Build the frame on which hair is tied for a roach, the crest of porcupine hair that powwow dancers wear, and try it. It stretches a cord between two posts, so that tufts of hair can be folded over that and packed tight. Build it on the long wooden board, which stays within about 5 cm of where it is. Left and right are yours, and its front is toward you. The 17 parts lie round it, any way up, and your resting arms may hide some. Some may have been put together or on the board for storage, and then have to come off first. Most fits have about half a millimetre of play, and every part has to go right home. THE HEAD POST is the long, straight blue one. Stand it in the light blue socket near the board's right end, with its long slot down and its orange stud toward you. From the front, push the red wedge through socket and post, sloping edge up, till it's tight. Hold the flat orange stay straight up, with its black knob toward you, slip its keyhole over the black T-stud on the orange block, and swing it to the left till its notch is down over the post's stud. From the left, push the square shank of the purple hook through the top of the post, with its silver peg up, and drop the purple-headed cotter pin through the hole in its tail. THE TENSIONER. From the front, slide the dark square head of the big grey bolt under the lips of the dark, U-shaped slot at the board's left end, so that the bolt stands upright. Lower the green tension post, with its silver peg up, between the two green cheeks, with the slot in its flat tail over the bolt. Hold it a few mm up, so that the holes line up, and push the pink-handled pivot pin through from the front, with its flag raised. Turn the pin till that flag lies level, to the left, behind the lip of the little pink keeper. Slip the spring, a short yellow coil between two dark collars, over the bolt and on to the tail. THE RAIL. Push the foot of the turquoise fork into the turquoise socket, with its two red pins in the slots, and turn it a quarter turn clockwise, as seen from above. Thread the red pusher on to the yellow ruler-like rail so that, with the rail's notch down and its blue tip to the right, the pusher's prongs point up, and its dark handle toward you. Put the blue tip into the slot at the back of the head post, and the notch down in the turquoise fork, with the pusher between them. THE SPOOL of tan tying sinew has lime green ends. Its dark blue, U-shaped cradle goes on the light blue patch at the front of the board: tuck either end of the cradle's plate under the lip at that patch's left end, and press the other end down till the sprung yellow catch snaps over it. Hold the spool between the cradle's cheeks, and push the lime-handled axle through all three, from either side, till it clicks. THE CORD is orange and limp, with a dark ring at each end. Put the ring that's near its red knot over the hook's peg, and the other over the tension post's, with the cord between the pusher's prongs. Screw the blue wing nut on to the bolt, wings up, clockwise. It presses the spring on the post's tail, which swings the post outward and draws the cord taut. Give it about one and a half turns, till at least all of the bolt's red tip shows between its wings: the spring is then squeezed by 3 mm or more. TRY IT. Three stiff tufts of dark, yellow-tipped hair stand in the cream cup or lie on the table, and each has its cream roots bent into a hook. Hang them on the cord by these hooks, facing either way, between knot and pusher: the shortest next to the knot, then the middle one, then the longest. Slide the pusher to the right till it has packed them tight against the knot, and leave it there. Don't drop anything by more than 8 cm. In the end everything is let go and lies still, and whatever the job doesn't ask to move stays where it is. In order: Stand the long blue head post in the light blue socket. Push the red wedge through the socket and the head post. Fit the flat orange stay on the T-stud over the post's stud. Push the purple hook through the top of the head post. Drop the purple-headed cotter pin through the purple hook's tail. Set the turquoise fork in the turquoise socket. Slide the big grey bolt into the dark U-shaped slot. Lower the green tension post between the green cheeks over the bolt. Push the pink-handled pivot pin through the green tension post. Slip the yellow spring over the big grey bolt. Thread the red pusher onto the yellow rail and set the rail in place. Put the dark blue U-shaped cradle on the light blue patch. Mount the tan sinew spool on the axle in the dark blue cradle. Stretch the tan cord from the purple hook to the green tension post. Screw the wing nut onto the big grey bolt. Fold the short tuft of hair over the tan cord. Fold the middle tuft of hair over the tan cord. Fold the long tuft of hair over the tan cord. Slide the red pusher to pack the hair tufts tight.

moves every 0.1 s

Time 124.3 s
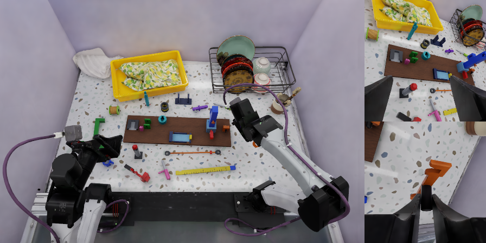C562 R572705349526578557579449533015 L441679333520519596588453491086

R472476521537503511490
R472476522537503513490
R471476522537504515490
R471476521537505517490
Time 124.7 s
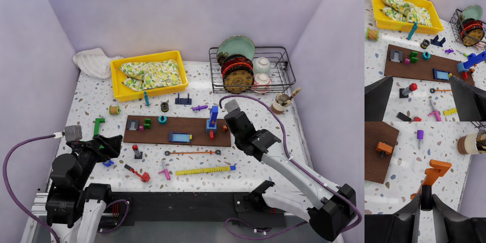C562 R565703352520562576581446522015 L441679333520519596588453491086

R471478519537506519490
R471479517537507521490
R473485513535508524490
R473489510534508526490
